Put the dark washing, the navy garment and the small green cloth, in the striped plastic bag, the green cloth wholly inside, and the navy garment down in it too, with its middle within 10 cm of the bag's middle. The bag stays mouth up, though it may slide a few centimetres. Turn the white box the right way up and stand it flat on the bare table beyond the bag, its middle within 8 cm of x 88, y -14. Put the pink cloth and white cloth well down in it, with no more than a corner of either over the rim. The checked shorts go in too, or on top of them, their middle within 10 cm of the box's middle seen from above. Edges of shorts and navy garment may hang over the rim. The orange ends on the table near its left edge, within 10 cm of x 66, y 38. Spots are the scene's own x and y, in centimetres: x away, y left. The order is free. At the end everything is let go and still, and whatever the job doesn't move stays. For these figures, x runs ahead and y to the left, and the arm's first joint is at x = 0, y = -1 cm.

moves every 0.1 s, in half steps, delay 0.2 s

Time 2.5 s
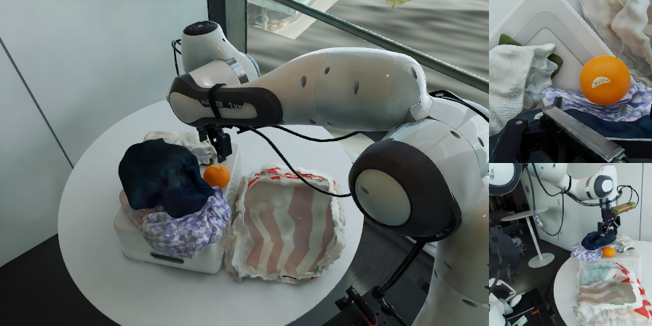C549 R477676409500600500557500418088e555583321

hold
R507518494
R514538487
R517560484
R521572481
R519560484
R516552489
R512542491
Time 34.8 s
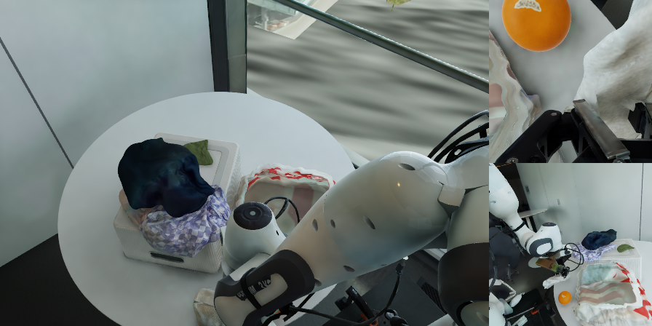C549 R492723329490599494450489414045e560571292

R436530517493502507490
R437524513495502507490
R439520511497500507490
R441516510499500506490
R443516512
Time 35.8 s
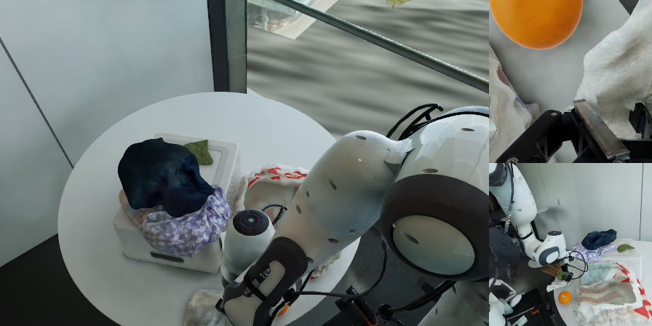C549 R490734331489599492450487414045e555576308

R447498511
R449498511
R449498511
R455498511
R467500509
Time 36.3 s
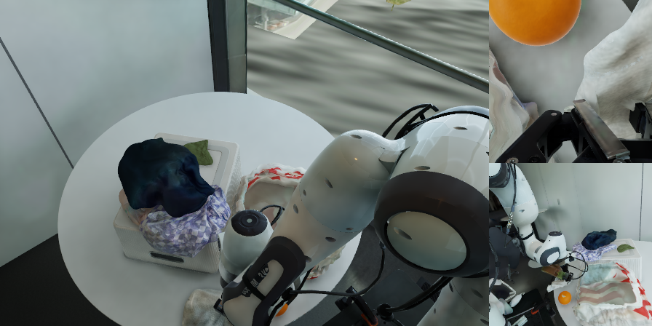C549 R489734331488599492450487414045e554577309

R481500508
R495500503
hold
R506496499
R506496499
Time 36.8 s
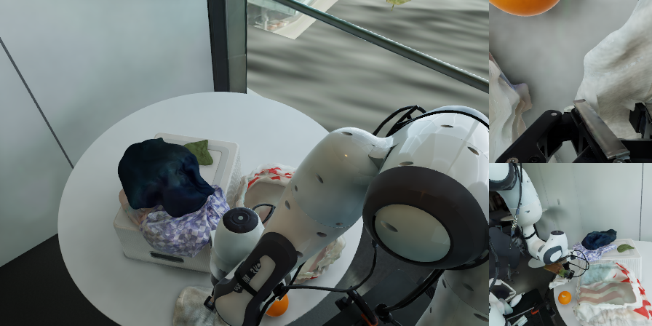C549 R483734333486599491450485415045e552579312

R506496499
R506496499
R506496499
R504496499
R504494501
R504494501
R504494501
R504496499
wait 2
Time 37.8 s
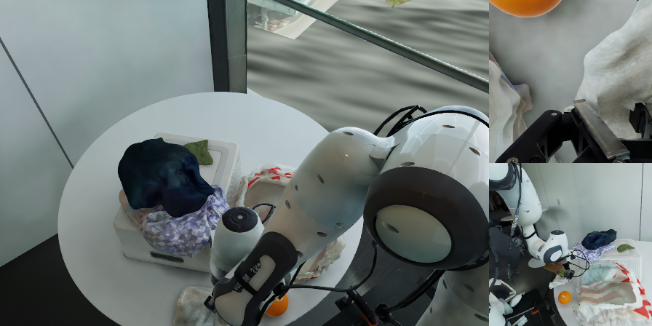C549 R483734333487599491450485415045e552579312

hold
hold
hold
hold
hold
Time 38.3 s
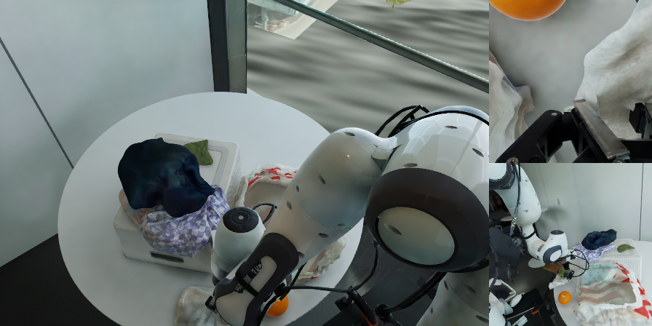C549 R484734332487599491450486415045e553578311

R496500501498500500530
R498500500498500500530
R498500502500502500530
R498500502500502500522
R498502502500502500513
hold
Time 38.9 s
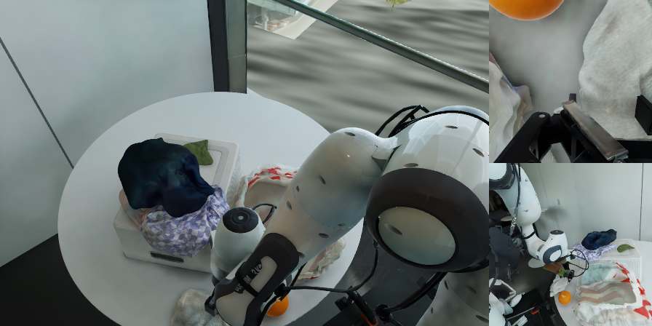C549 R484734332487599491450486414066e553578311

hold
hold
hold
hold
hold
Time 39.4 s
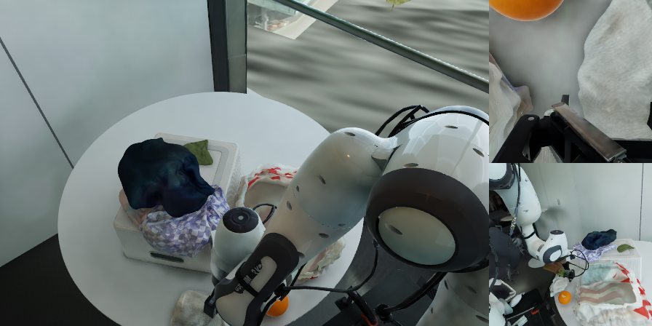C549 R484734332487599491450486415075e553578311

hold
hold
R496500499
R496500499
hold
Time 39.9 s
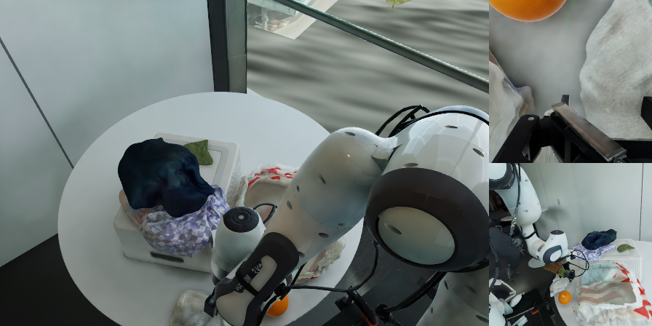C549 R484734333487599491449486415075e553578311

hold
hold
hold
hold
hold
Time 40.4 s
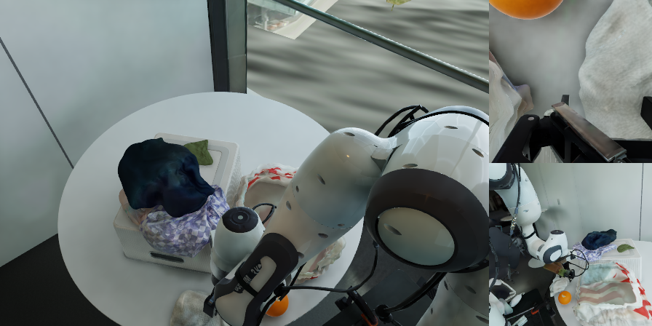C549 R484734332487599491450486415075e553578311

hold
hold
R500472500
R500442500
R500398502
R507360507
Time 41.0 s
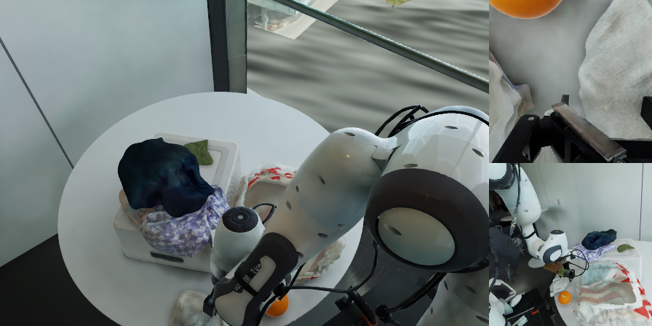C549 R483733332486599491448485416075e554577307

R515334515504496497500
R520324518505496495500
R522322520507496494507
R522326520507496494507
R521334530505498497507
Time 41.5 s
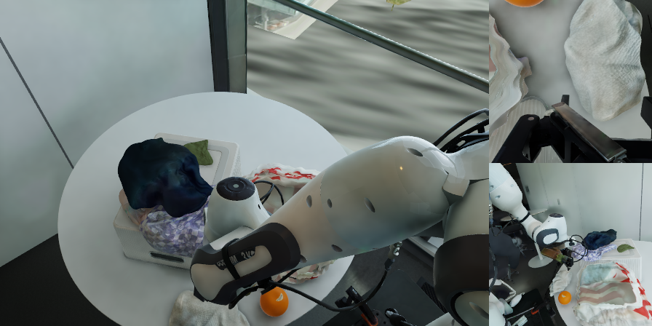C549 R480710334485598489447483417076e561570290

R517340543504502497500
R510354567503504495500
R503368585501508494500
R498390611500512492500
R494410628500514490500
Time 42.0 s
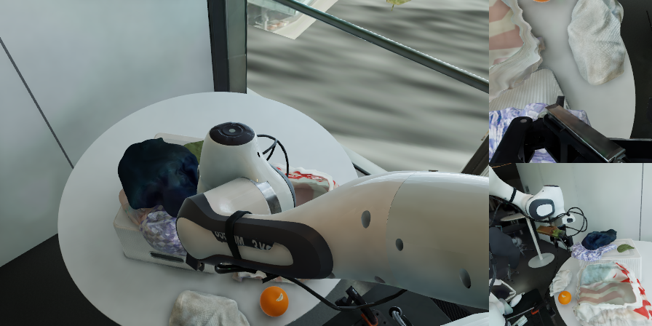C549 R480677341486599493446486417083e568569270

R491438626498514490500
R486460619496514491500
R484474611494514491500
R487486584494510491500
R487490584496510493500
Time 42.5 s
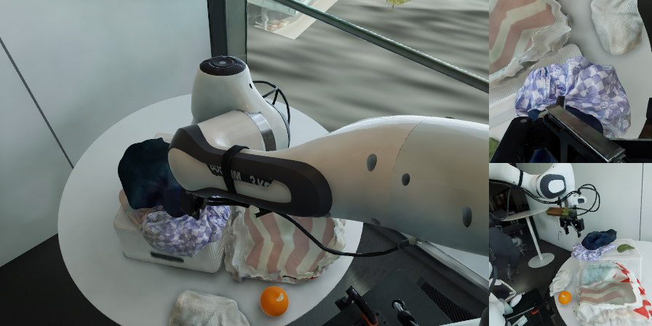C549 R478663360488599496439490422083e567568277

R486492589498510492500
R485490597498512492500
R488494580496508493500
R487498584496510493500
R488502590496510493500
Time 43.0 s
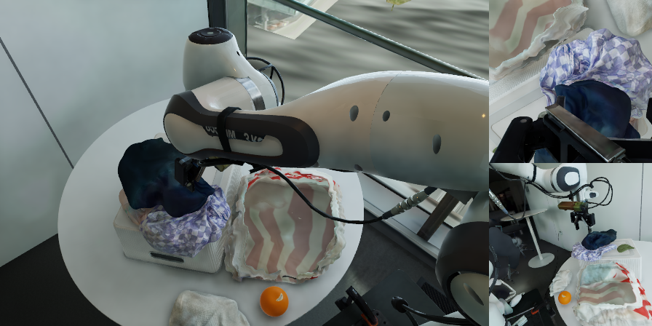C549 R476660374491600497433492426083e564570292

R486502601498512492500
R489504584499510494500
R488506588499510494500
R486506593499512494500
R484504601499512494500
